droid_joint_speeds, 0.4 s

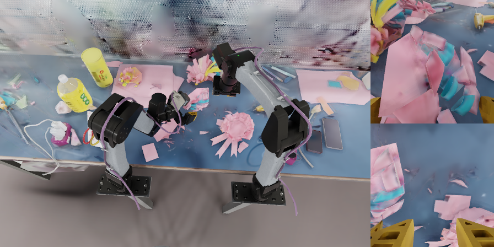R joints 26 107 99 -70 6 28, 363 -111 165, 24 0 -97, -5 -100 -1, 34. L joints -24 106 31 54 29 11, 350 27 74, 56 -77 -31, -81 -58 -1, 86. Camera -158 22 876, 46 2 -89, 6 -100 1

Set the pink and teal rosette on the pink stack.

[-0.26, -0.37, -0.39, 0.00, -0.02, -0.19, 0.47, 0.27, 0.14, 0.09, -0.02, -1.03, -0.36, 0.11]
